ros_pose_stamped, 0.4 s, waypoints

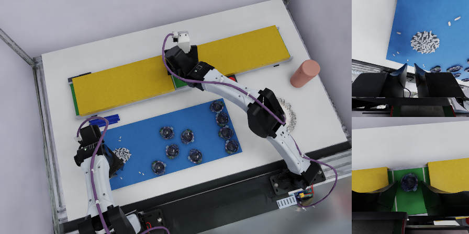R 556 -13 51, 78 -8 -62, -10 -100 0, 70. L 206 324 48, 5 3 -100, 50 -86 0, 21. Camera 44 151 1052, 28 -8 -96, -27 -96 0
right_pose: {position: {x: 0.5556, y: -0.0135, z: 0.0508}, orientation: {x: 0.900, y: -0.044, z: 0.434, w: 0.024}}
right_gripper: {position: 0.0697}
left_pose: {position: {x: 0.2059, y: 0.3244, z: 0.0479}, orientation: {x: -0.965, y: -0.260, z: -0.028, w: 0.007}}
left_gripper: {position: 0.0205}

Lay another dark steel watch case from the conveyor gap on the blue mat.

right_pose: {position: {x: 0.5556, y: -0.0135, z: 0.0508}, orientation: {x: 0.901, y: -0.039, z: 0.431, w: 0.024}}
right_gripper: {position: 0.0701}
left_pose: {position: {x: 0.1855, y: 0.3266, z: 0.0253}, orientation: {x: -0.968, y: -0.251, z: 0.010, w: 0.001}}
left_gripper: {position: 0.0209}
